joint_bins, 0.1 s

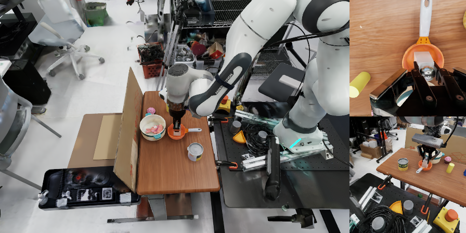R joints -4 22 3 -129 -4 151 4, 543 -1 54, 1 0 -100, 1 100 0, 30. Camera 527 554 824, 3 -63 -78, -100 -5 0

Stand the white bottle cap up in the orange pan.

128 128 128 129 128 128 128 0
